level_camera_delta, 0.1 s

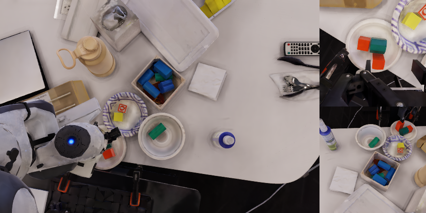R -174 1043 -26, 1 100 -2, 90 0 43, 68. Camera 1177, 0 100 8, 100 0 0

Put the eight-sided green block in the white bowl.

R490499499502511501499
